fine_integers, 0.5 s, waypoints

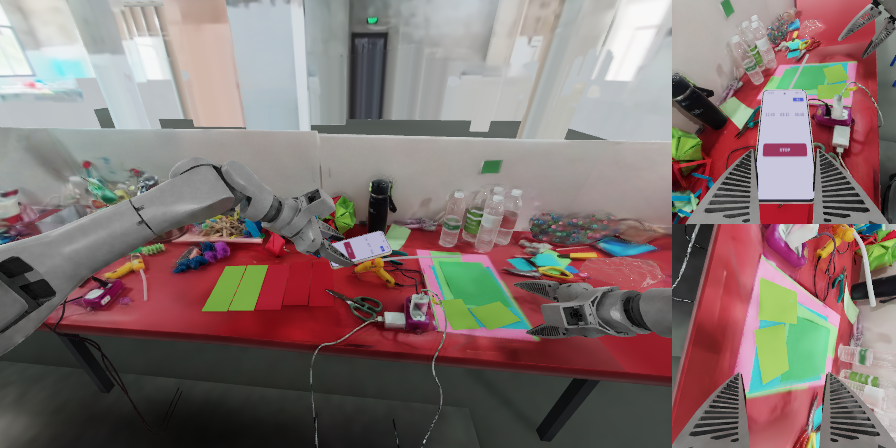R 526 -442 95, 70 10 -71, 70 10 71, 104. L 626 10 201, 39 -61 -69, -92 -27 -29, 76. Base. Camera 42 26 612, 87 0 -50, 0 -100 -1
52604,-44232,9515,16423,19048,7899,10386,62610,993,20083,20507,-17396,11096,7590,0,0,0

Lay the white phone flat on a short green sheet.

52617,-44212,9514,16414,19041,7904,10536,52480,-9493,23946,15771,-22625,10489,3446,0,-5,-19
